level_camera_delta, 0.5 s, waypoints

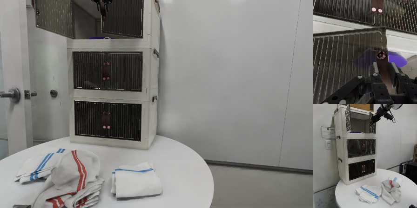R -243 -324 714, -9 64 76, -99 0 -12, 21. Camera 347, 0 12 99, 100 -3 0

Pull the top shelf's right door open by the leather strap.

R501500499501501501479
